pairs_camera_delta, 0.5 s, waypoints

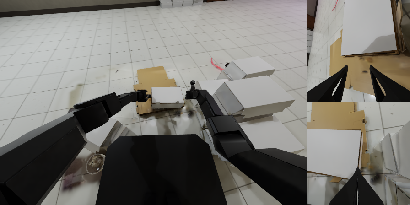R 278 -60 731, -18 -3 98, 98 -4 18, 0. L -59 -66 779, 56 -12 82, 1 99 14, 55. Base. Camera 818, 0 -49 -87

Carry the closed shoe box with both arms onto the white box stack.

R: position x=+11 y=-7 z=+7 rotation rx=-0.1 ry=-0.3 rz=+0.8 | L: position x=+0 y=+0 z=+0 rotation rx=+0.0 ry=+0.0 rz=-0.1 grip=+1 | base forward=+0 left=+0 turn_left=+0.0
